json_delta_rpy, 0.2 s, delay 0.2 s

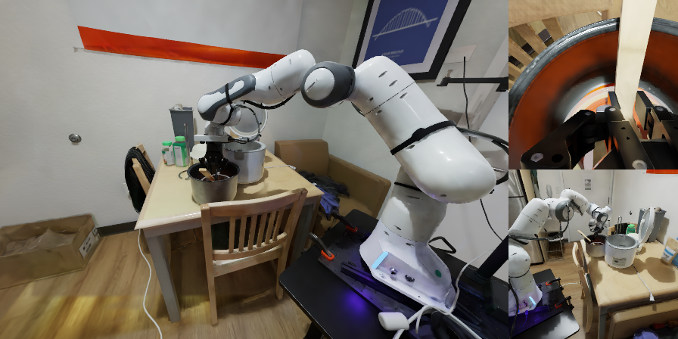R 627 266 126, -35 27 -90, 66 75 -3, 23. Camera 16 574 481, 67 -61 -42, -65 -76 5

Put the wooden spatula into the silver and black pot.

{"arm": {"grip": 0.00}}
